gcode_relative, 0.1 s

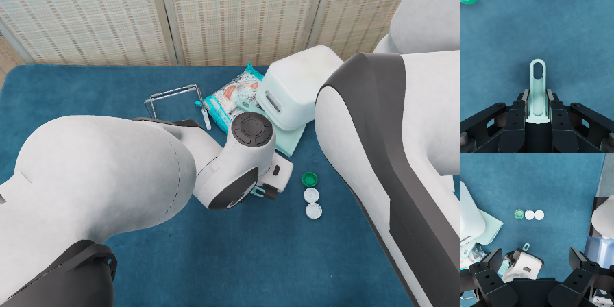R 323 -244 368, -5 0 -100, -100 -3 5, 85. L 367 -90 45, 0 -1 -100, -88 48 0, 20. Camera 134 -41 858, 37 -1 -93, -7 -100 -1

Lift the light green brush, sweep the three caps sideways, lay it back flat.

T2 G91 G1 X0.0 Y0.0 Z0.0 A0.0 B0.0 C0.0 S0.4
